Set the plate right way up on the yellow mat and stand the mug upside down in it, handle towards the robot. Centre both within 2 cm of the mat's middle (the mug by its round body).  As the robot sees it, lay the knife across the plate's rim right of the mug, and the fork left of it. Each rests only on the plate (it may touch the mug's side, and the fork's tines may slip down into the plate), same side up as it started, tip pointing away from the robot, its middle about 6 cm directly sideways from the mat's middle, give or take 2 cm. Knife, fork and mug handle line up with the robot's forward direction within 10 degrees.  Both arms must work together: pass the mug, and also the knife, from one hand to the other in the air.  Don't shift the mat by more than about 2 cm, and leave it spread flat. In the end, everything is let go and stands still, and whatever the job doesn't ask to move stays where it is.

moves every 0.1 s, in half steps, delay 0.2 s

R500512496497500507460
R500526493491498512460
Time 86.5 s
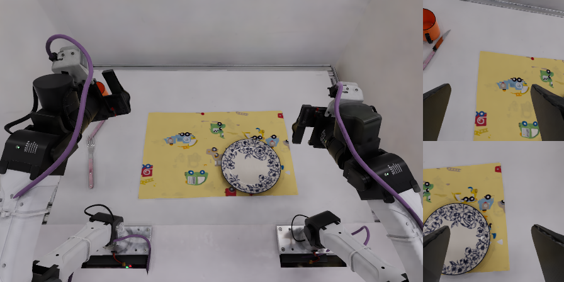C561 R569641340501547588600505496092 L437623350502537593598483505091

R501548486484498524460
R498566480477496532475
R492578475473492540480
R484584473471488545491
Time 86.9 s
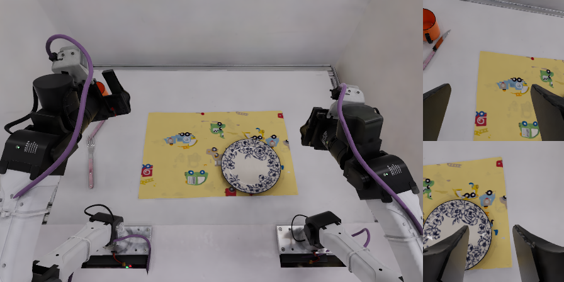C561 R571646339499552586599512494038 L437623350502537593598483505091

R480582470470486548500
R474582469472486550500
R472578468473484551500
R470578469474484553500
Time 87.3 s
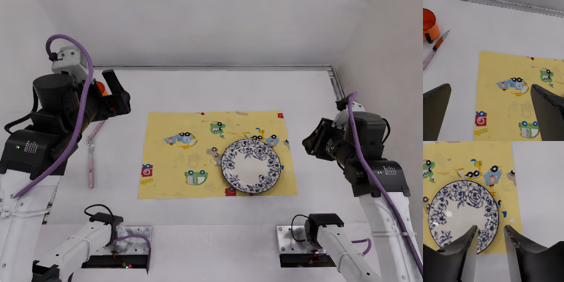C561 R573660336488563577595531489029 L437623350502537593598483505091

R471578471472484554500
R471578471473482551500
R473574470474480550500
R475572470477480551500
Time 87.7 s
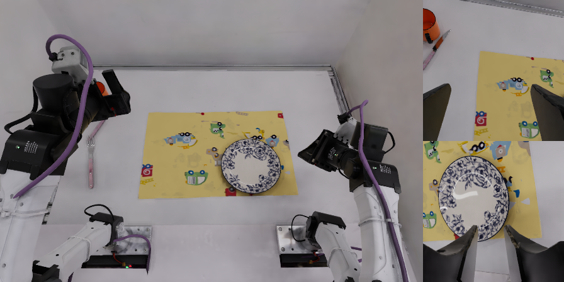C561 R572674332472570566584551482029 L437623350502537593598483505091

R476568472480482549500
R476564472482482548500
R477536481495484534500
R483526487499486529500
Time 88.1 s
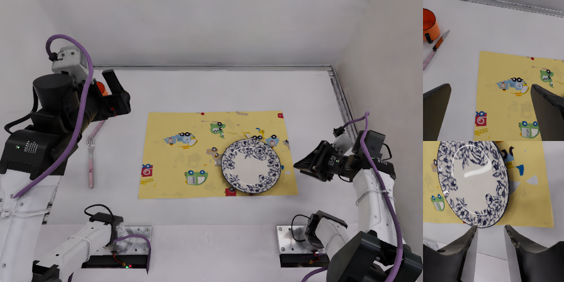C561 R571688327452572551570566473029 L437623350502537593598483505091

R486520492504488526500
R489522493501490525500
R488524491498492524500
R488516491501492521500
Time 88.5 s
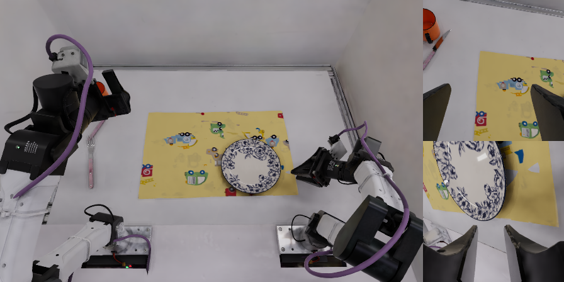C561 R570694325442568545562573470029 L437623350502537593598483505091

R490512495503494517500
R490508495502494515500
R489506493502496515500
R490504495502496515500
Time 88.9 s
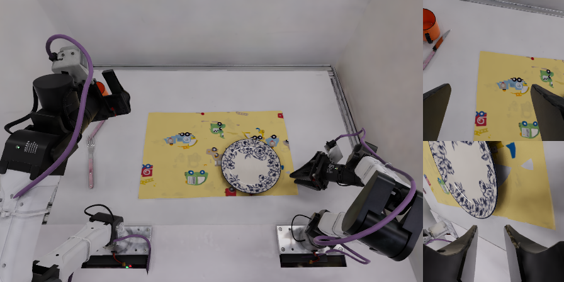C561 R570698324437566541558575469029 L437623350502537593598483505091

R490506495501496518500
R489506493500496516500
R489504493500498516500
R491496496503498512500
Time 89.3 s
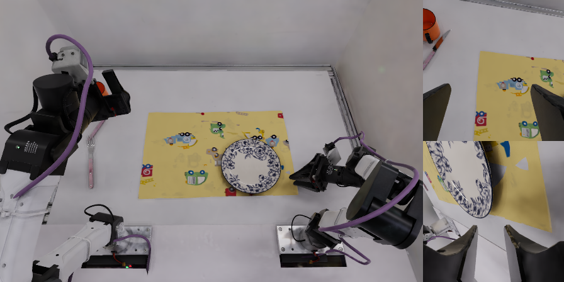C561 R570701324434564539555577468029 L437623350502537593598483505091

R489492497504498511500
R489490497505498509500
R489488497505500509500
R489488497503500510500
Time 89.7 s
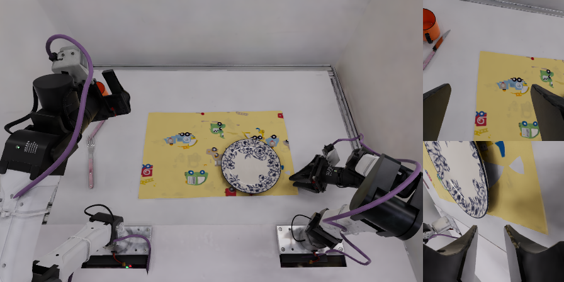C561 R570702323433563539555577468029 L437623350502537593598483505091

R489490497503500510500
R492492498501500506500
R492494495
R495498496
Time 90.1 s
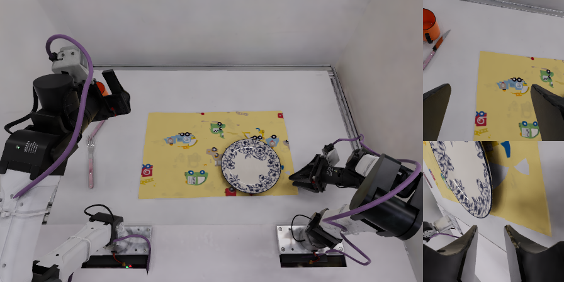C561 R570701324431560541553580470029 L437623350502537593598483505091

R497498495
hold
hold
hold
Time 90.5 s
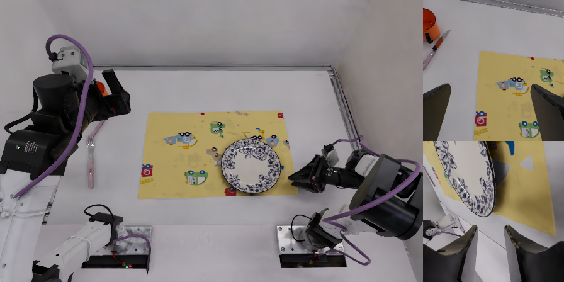C561 R569700323430560540551580470029 L437623350502537593598483505091

hold
hold
R490514506502500499500
R477528509501500502500
R469538514
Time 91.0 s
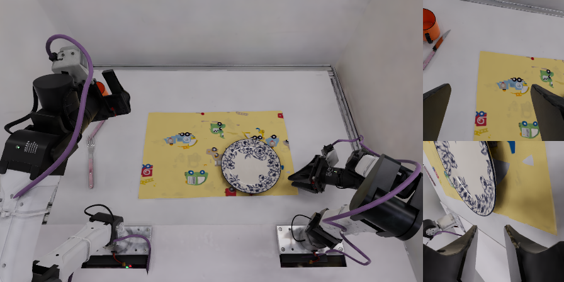C561 R569700323430560540551580469029 L437623350502537593598483505091

R469538523505500501500
R477532532505502501500
R482526536507504500500
R482520536507506500500
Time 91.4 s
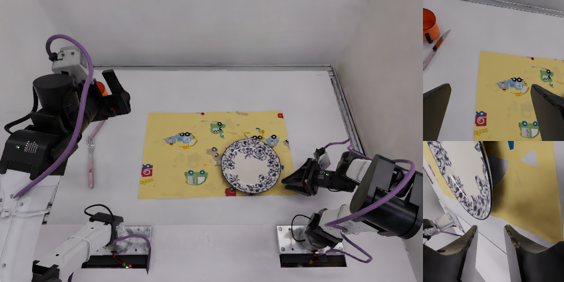C561 R563706322429559538550581469029 L437623350502537593598483505091

R482514536507506500500
R488508531505504501500
R491506531505504501500
R491506528
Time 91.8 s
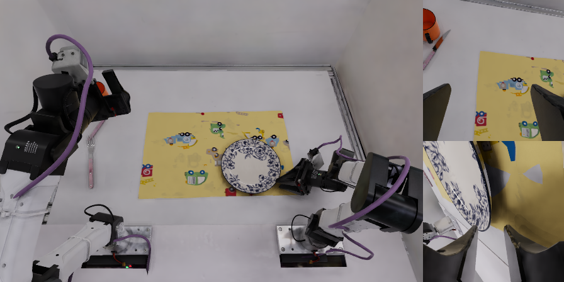C561 R560708324429559539550581469029 L437623350502537593598483505091

R487508524
R489506521
R491506520
R492508521
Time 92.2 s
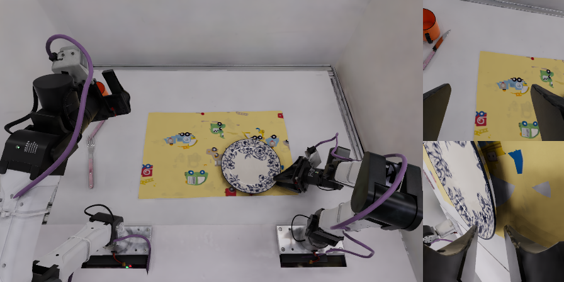C561 R558709326429558540549582470029 L437623350502537593598483505091

R494508517
R498508515
R501506513
R500506512
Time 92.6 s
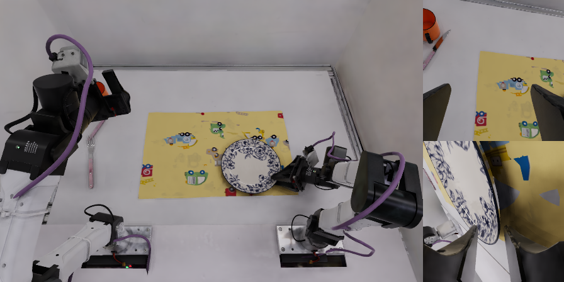C561 R557709327428557540548582469029 L437623350502537593598483505091

R501506509
R501506509
R501506509
R501504506
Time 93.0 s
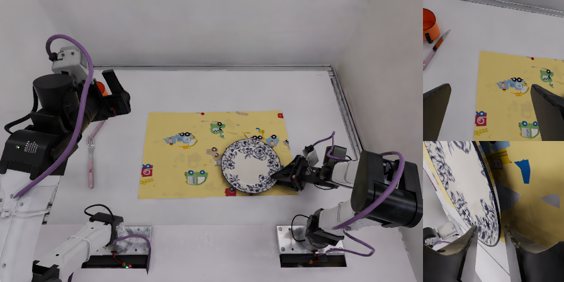C561 R557709328429557541548582470029 L437623350502537593598483505091

R502504503
R504502502
hold
hold
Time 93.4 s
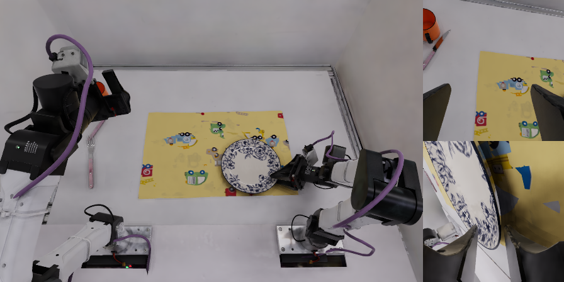C561 R556709329429557541548582471029 L437623350502537593598483505091

hold
R517494490
R534484482
R542472465
R545456459
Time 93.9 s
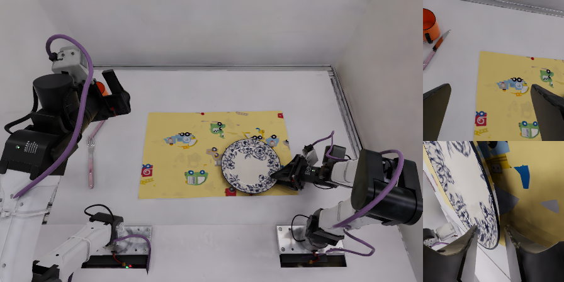C561 R558710327429558541549582468029 L437623350502537593598483505091

R515470463503492501500
R487490470502490503500
R466506483499490505500
R462514495499494505500
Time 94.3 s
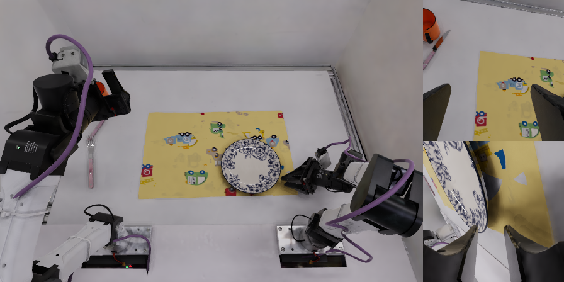C561 R564707325432559543550581469029 L437623350502537593598483505091

R467512511
R475508520
R485504521
R489502521
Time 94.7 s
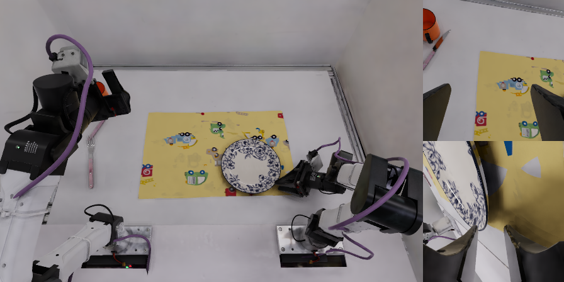C561 R558709323429559538550581469029 L437623350502537593598483505091

R489502516
R485504514
R487504510
R488504512
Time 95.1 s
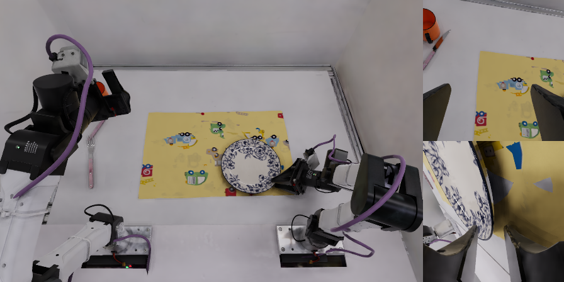C561 R556710325429558540549581470029 L437623350502537593598483505091

R489504513
R492504510
R497504507
R500502504
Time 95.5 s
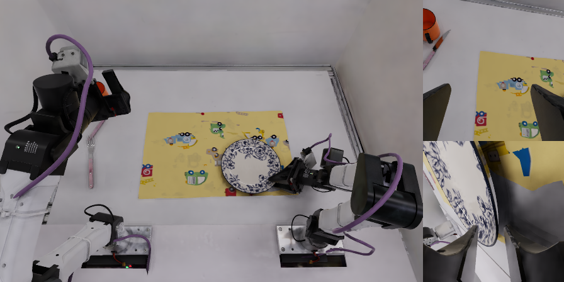C561 R554710326428558540549582469029 L437623350502537593598483505091

hold
hold
hold
R500502500502500499471
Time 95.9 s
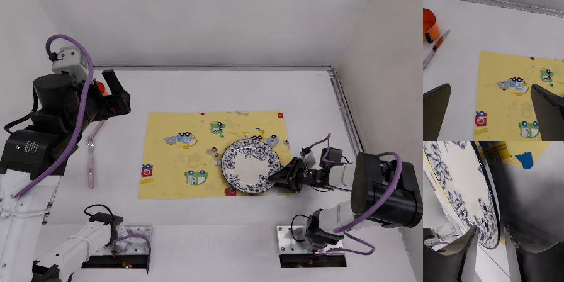C561 R554710327429557540548582469029 L437623350502537593598483505091

R500502500502500499471
R500500500502500499482
hold
hold
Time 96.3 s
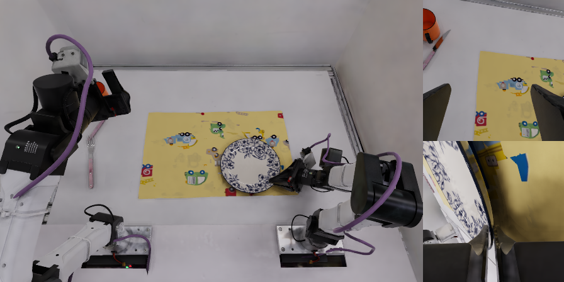C561 R554711327430558541549581468005 L437623350502537593598483505091

hold
R500478500 L491514512496500500460
R500458500 L481528527492502502460
R500442500 L471546545486504504462
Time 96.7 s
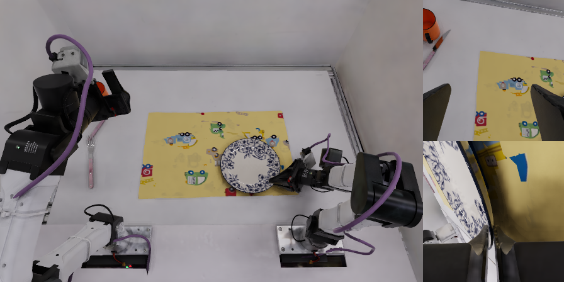C561 R554711327430558541549581468005 L437623350502537593598483505080

R498432501 L465558558485506507489
R496430505499496505496 L474552558489510504493
R489414509498496508496 L477548558491514505500
R484402512500496507496 L475538559494514506500
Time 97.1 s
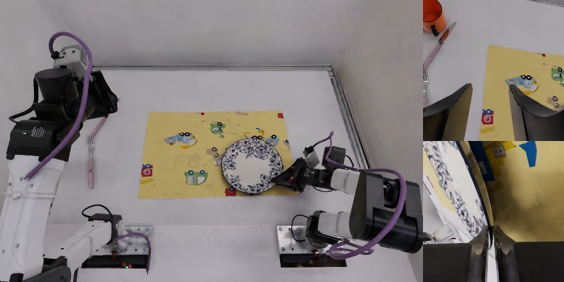C561 R556706326434563541553578467005 L431633357499548588598485510042

R479392512500496507496 L469540565492514507500
R457420526499500505496 L467548569490514506500
R436454536496502505496 L466548567491514505500
R417484545493506504496 L466540567494514506500
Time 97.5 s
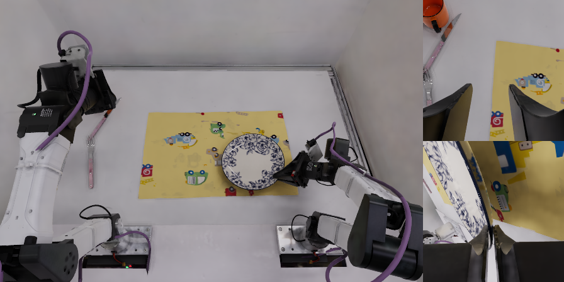C561 R555696327436565540557576469005 L425642365500556583599487508042

R440486548499510505496 L477512551501512506500
R442480558506516510496 L477508556501512506500
R435472562513520511496 L473504560504512507500
R419468567517520513496 L462512572501512506500
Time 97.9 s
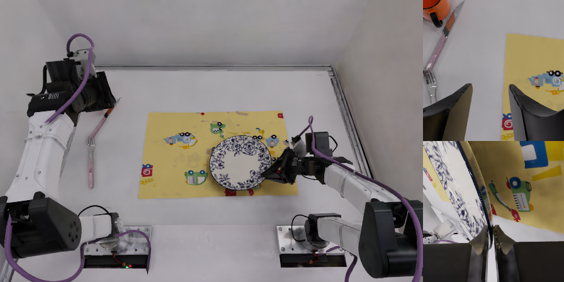C561 R544698328437571533561571463005 L421653371502565576599489506042

R408460557517516517496 L456526575497510507500
R414454559521520523496 L458530574495510508500
R419448560522522524496 L461528575495512508500
R433458559523520523496 L458526574496512509500
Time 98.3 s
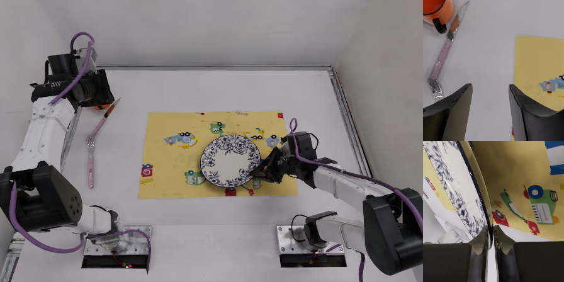C561 R533700329440572535560569460005 L415661381503570571599491505042

R444468559523516523496 L456526575495512508500
R455478557525514522496 L456532571495510508500
R466480556525510522496 L457536568492510507500
R471478552526508520496 L458540562490510506500
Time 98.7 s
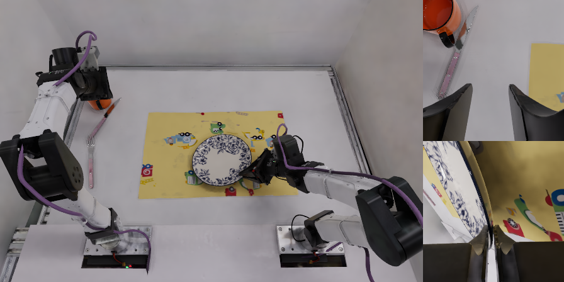C561 R527704330440571538556570456005 L409669391502574567600495503042

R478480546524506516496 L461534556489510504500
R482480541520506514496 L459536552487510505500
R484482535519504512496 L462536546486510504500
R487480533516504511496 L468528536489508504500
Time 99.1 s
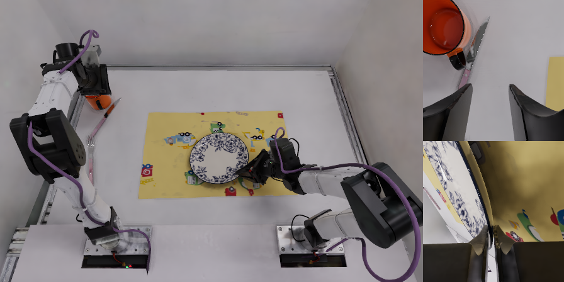C561 R525706333438567542553574459005 L403678401502579562600497500042

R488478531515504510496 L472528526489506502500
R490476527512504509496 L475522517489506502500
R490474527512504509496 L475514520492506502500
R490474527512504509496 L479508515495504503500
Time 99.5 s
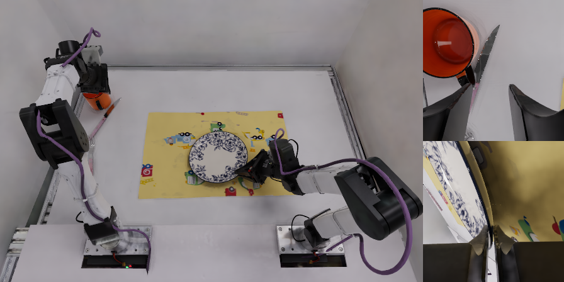C561 R524707333438565543551576460005 L399684407503582557600498498042

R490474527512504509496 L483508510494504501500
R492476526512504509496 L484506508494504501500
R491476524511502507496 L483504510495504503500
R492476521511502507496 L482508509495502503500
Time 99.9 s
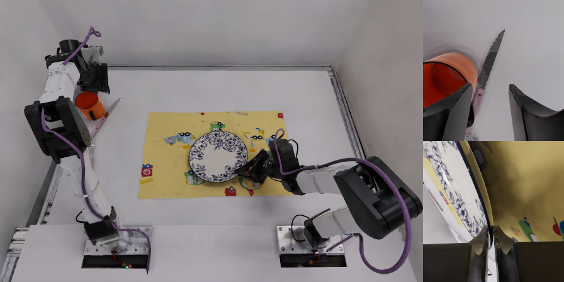C561 R524707334438565544551576459005 L397686410503584555600499496042

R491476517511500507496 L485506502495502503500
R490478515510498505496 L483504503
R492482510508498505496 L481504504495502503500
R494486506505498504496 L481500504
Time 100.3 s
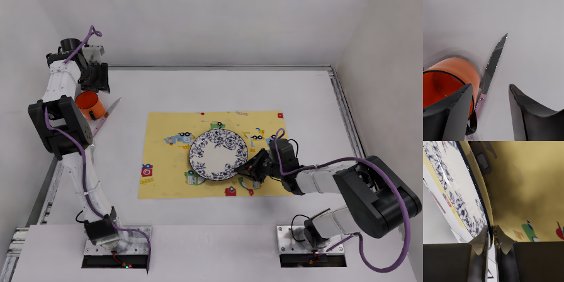C561 R524705335438563546549578461005 L397688412503585553600499495042

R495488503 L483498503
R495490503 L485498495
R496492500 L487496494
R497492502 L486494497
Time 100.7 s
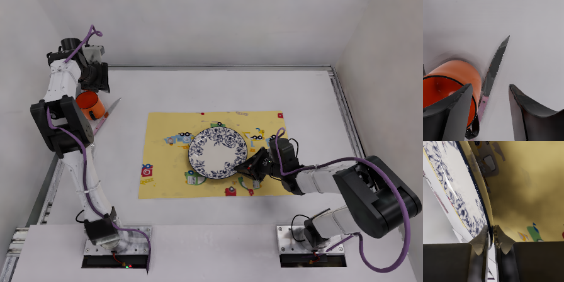C561 R524705336437562547549579462005 L396689413503585552600499495042

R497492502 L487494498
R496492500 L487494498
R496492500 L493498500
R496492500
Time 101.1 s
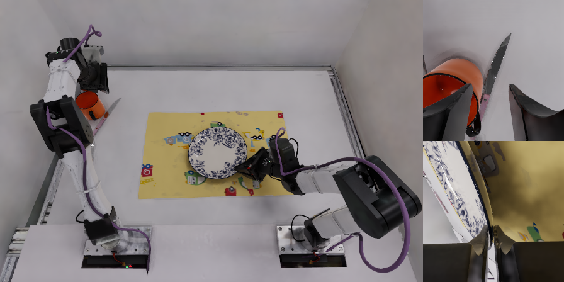C561 R524705336437562547549579462005 L395688412503585552600500495042

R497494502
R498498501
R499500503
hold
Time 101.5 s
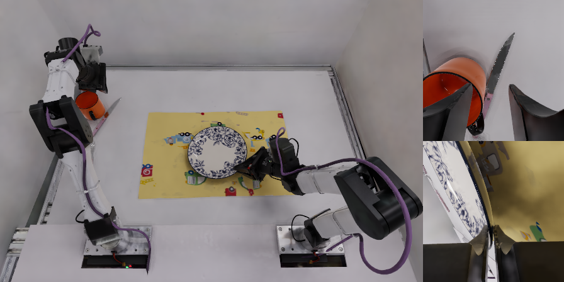C561 R523704336436561547548579463005 L394689412502586551600500495042

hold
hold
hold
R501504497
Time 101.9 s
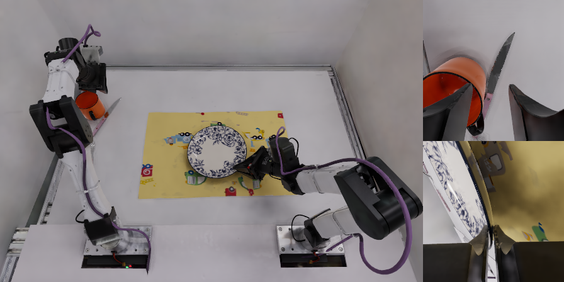C561 R523703336436560547548580463005 L394689412502586551600500495042

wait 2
R502504499
R504510507498500501496 L494500483
R504514514500500504496 L487502463502498499500
R505520520500500507496 L481506446
R507520526501500509496 L475492438
R503512528504498511496 L475498454504496500500
R499506529507498512496 L481494484512498500500
R496502524509496511496 L492492507514500501500
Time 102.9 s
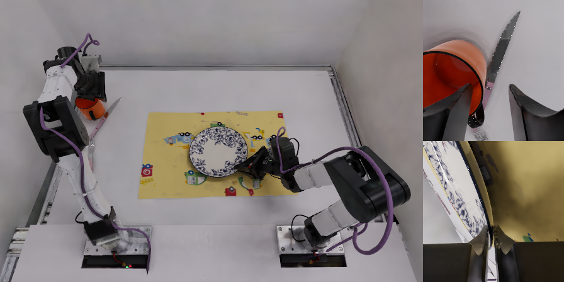C561 R525708339435561546545579459005 L391694403502588547600499497042

R496502516508496509496 L499494517513502502500
R496500509504496507496 L500488516512502500500
R496500505503496505496 L502494515509502499500
R497502502503496505496 L504502514506502499500
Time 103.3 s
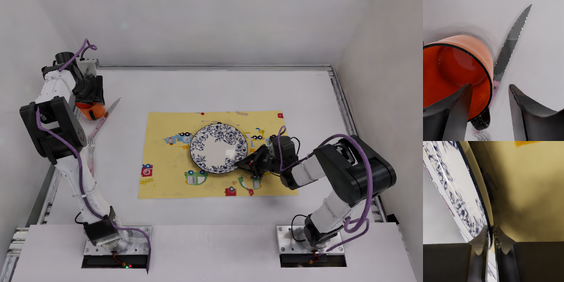C561 R525710342433557548542582461005 L390696404501587549600500498042

R498506501 L504508514506502499500
R501508497 L505510513505502497500
R502510496 L505514513
R501510497 L505522513
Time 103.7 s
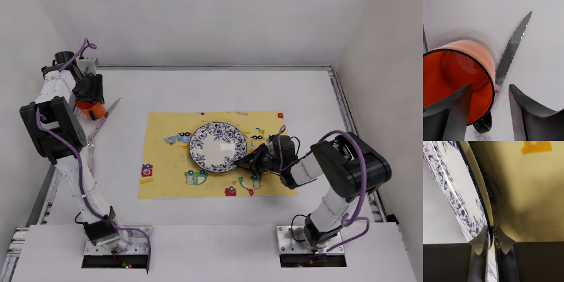C561 R524710343432555548541583462005 L389695405500586551600501498042

R502512496 L507518512
R501514495 L506512510
R501510495 L506504510
R501508495 L506498510
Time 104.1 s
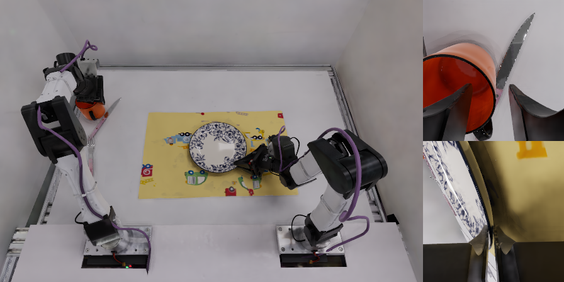C561 R524711343431555548541583463005 L389698405501587550600501498042

R503506493 L506498510
R503506493 L505498509
R502506492499498498520 L504498507503502498460
R502506492499498498520 L505500504503502498460
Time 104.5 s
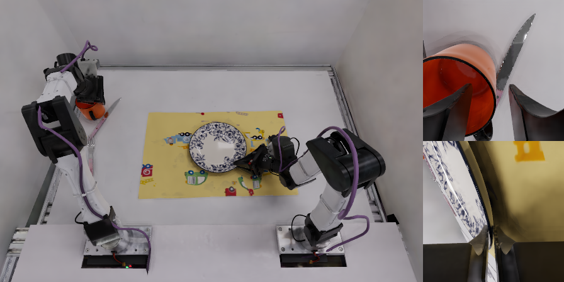C561 R524711344431555548541584463005 L389698406500586551600501498042

R502508492497500499517 L505500501502502499471
R509522488491502493500 L503500501500500500495
R511526487489504493500 L502500499500500500495
R512528486489504493500 L500500500500500500495
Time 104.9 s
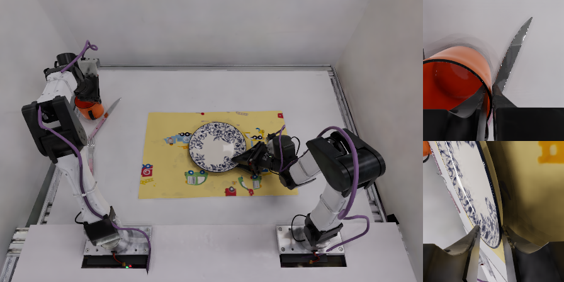C561 R523708345429550549539587468024 L390698406501586552600500497006

R512526486489504493500
R511526487489504493500
R511524487490504492500
R510520489491502493500
R508518490492502495500
R505514492495500496500
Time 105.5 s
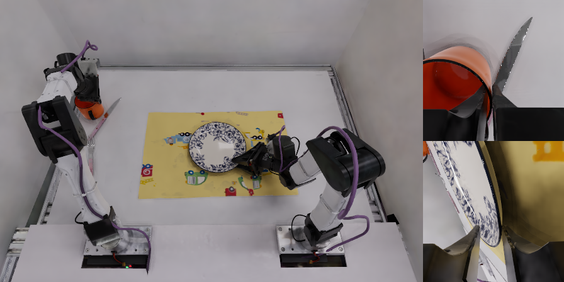C561 R523710344429552548540585466024 L390698406501586552600500497006

R504508495
R503506498
R502504499
R502504499
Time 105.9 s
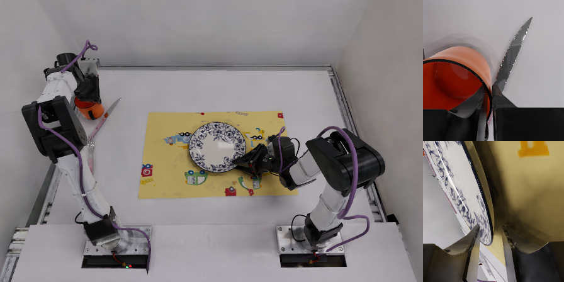C561 R524711343430554547540584464024 L390698406501586552600500497006

R502504499
R502504499
R502504499
R502504499
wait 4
R513492490 L500480500
R526482482 L501458497
R539472472 L501430497501500495495
R540462466 L500404500504500491495
R512440477502496508536 L508382505509500476495
